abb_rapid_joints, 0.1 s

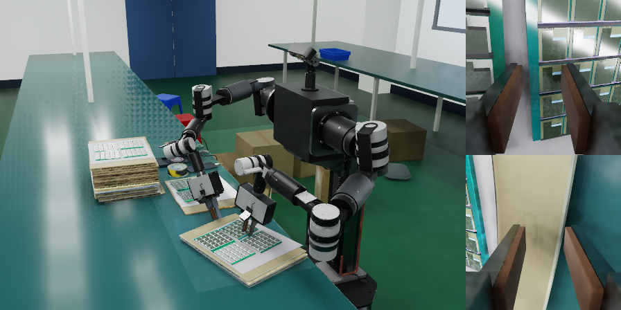R joints -7 112 -5 -36 114 69 25, 449 133 42, -21 42 -88, 40 -78 -47, 22. L joints 11 55 -10 -114 100 -82 77, 378 280 42, 11 -23 -97, 43 -86 26, 23. Camera 938 1681 882, -32 -88 -34, -94 34 0
T_ROB_R: MoveAbsJ [-7.1,112.2,-5.3,-35.7,113.6,69.4,25.3], vmax, fine, tool0;
T_ROB_R: g_MoveTo 22.3;
T_ROB_L: MoveAbsJ [10.5,54.5,-9.8,-113.7,99.9,-82.0,76.6], vmax, fine, tool0;
T_ROB_L: g_MoveTo 22.6;

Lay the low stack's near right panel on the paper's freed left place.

T_ROB_R: MoveAbsJ [-7.1,112.2,-5.2,-35.7,113.5,69.5,25.4], vmax, fine, tool0;
T_ROB_R: g_MoveTo 22.8;
T_ROB_L: MoveAbsJ [10.4,55.5,-9.8,-113.0,100.0,-82.1,76.5], vmax, fine, tool0;
T_ROB_L: g_MoveTo 22.5;
